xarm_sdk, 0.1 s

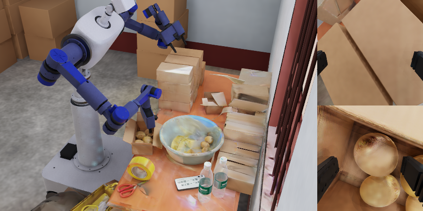R 329 -71 64, 1 16 -99, 61 -78 -12, 59. L 353 422 352, 54 1 -84, -50 -80 -33, 82. Camera 923 -1533 1293, -28 78 -56, 94 34 0
right.set_servo_cartesian([329.0, -70.9, 64.5, -173.0, -5.8, 37.2])
right.set_gripper_position(612)
left.set_servo_cartesian([353.4, 421.8, 352.4, -158.7, -25.1, -41.3])
left.set_gripper_position(846)

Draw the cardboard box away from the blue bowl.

right.set_servo_cartesian([329.0, -70.1, 78.2, -172.9, -6.0, 37.1])
right.set_gripper_position(603)
left.set_servo_cartesian([353.3, 421.9, 352.4, -158.7, -25.1, -41.2])
